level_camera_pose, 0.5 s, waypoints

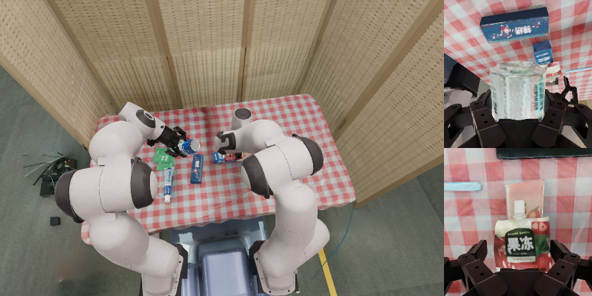R 87 1130 622, -2 100 3, 10 3 -99, 85. L -157 985 546, 69 71 -15, 21 0 98, 64. Camera 1202, 1 87 49, 100 -1 0
R522783406498600503510503401085 L461746387569571485521500598064

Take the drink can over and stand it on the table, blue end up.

R501739389451587507487501401085 L461746387569571485521500598024
